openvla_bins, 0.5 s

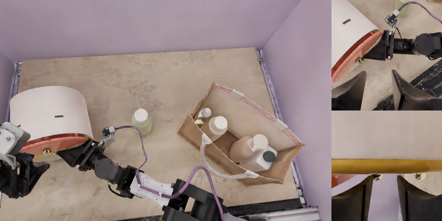R -329 142 704, -84 -49 25, 9 32 94, 41. L -294 115 482, 33 -35 87, 87 47 -15, 40. Camera 852, 5 -35 -93

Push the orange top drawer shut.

117 123 129 126 122 140 115 128 128 128 128 128 128 114
